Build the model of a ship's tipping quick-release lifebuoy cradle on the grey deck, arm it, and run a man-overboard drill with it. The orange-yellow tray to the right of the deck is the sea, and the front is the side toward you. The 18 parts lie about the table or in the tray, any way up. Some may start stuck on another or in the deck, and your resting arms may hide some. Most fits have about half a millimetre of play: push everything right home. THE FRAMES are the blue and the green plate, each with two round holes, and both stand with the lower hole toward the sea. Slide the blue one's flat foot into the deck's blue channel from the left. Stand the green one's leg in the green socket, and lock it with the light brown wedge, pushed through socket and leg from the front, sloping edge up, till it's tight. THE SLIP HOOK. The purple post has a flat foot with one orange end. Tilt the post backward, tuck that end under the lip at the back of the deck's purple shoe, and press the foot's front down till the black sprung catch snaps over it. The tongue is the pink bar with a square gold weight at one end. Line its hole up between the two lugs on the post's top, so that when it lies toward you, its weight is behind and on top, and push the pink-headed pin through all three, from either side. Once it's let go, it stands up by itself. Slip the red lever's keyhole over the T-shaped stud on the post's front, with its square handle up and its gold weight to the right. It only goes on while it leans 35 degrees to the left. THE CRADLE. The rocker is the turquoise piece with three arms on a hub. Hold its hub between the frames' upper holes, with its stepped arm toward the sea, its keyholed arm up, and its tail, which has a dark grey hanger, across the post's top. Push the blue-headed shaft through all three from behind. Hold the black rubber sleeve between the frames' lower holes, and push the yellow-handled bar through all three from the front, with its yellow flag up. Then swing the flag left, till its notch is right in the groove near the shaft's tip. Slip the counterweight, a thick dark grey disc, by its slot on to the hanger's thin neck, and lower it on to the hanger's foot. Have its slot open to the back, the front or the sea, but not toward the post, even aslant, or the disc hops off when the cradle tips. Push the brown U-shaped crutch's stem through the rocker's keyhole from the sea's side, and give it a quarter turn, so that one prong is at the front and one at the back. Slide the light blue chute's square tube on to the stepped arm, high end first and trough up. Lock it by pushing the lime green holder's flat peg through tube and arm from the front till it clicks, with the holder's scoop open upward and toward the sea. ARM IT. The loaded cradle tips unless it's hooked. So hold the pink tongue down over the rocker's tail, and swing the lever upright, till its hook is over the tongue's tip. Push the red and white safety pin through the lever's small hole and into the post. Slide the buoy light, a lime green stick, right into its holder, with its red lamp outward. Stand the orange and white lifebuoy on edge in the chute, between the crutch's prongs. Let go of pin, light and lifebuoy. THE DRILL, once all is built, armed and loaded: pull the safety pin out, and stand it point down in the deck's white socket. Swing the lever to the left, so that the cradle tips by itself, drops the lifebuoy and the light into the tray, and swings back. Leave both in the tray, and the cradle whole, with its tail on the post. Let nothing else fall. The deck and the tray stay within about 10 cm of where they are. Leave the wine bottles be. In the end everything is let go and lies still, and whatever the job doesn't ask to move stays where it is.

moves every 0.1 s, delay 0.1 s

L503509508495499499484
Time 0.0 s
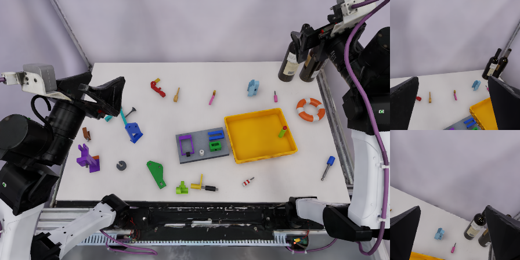C560 R568597384467491594592475530084 L450605349536478591589480460085

L506519517491497498484
L511537531483495497488
L516553544476492496500
L516570553469489495500
L515581555466486494500
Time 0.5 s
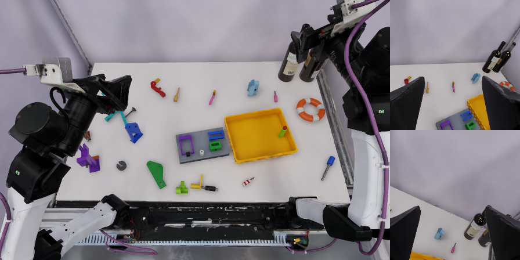C560 R568597384467491594592475530084 L455617359532495595590471468069

L508586550466482493500
L503586542467479493500
L495584533470476493500
L490583528472473494500
L483586523473470496500
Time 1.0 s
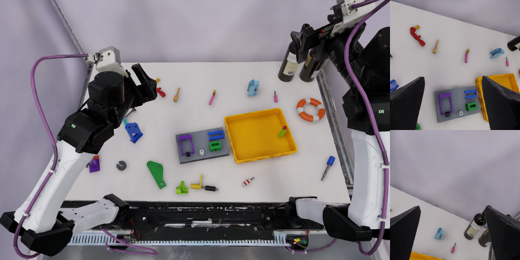C560 R568597384467491594592475530084 L460653376512538592593462504069

L479585517474468497500
L473584511477466500500
L469586506478465503500
L463585499480464507500
L459583495482463509500
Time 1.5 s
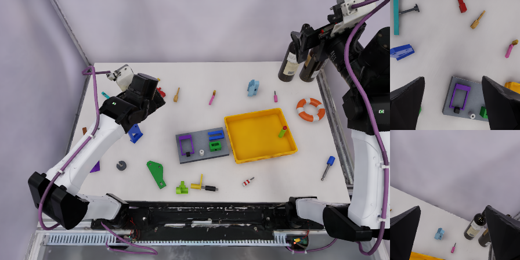C560 R568597384467491594592475530084 L455688380480567572584473548069

L454577490485464512500
L452572486487466515500
L455557488492473514500
L460543492496480512500
L471521498501489508500
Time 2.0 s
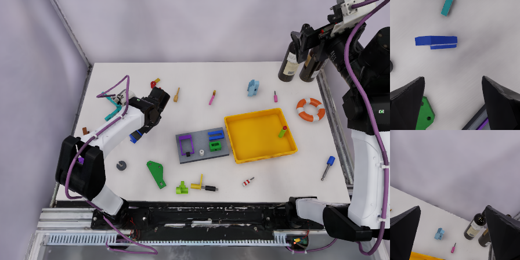C560 R568597384467491594592475530084 L442717374450575543564498577069

L482504505505495505500
L490495508506498504500
L492494506505499504500
L491493503503498504500
L490494500502498504500
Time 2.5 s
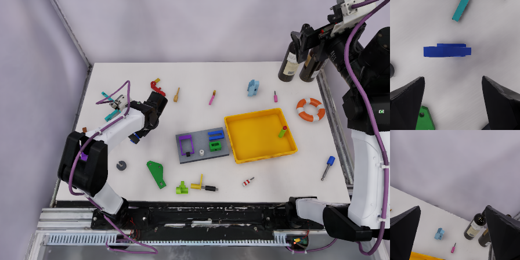C560 R568597384467491594592475530084 L440720376448574544561496579069

L490494500502498505500
L491494499501499504500
L493495499501499503500
L496497498
L498498498
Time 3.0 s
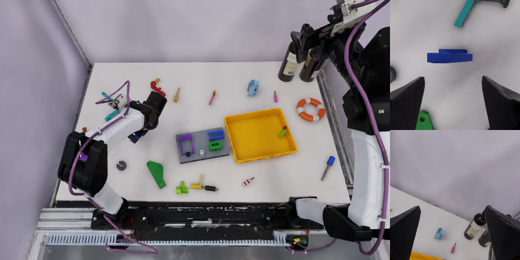C560 R568597384467491594592475530084 L438719376445571544560497580069

L499499498
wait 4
L500505501
L498508503
L496516505
L495522507499501500500
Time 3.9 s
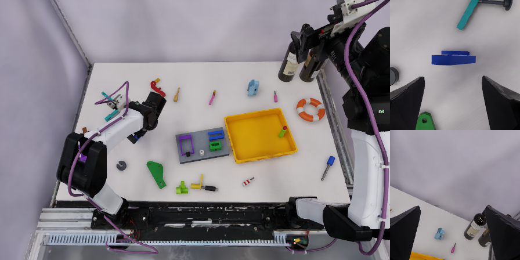C560 R568597384467491594592475530084 L436719375444571544560498580069

L495529510
L496534513500503499500
L496535515500503499500
L496533517501503498500
L499526517502503497500
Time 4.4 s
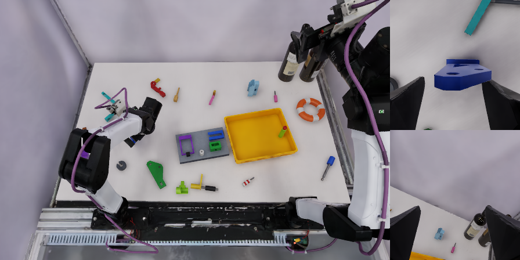C560 R568597384467491594592475530084 L432729376443570542560501580069

L500522516502502497500
L504515513502502496500
L506511510501502496500
L507509507500502496500
L507508505500502497500
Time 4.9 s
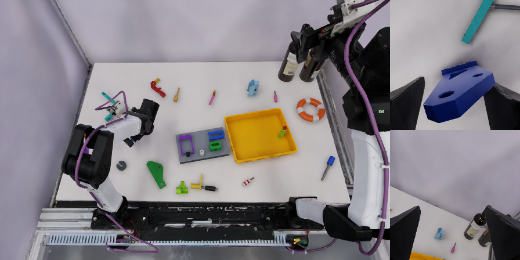C560 R568597384467491594592475530084 L430733379443569544561499580069

L506509504499502497500
L506509504499501497500
L506508503499501497500
L504505502
L503501502
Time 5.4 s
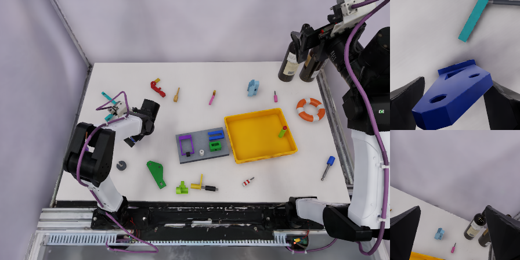C560 R568597384467491594592475530084 L431735380445571544561499579069

L502499502
L500499501
L500499501
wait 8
L502496499
L505494498500501500500
L508485495
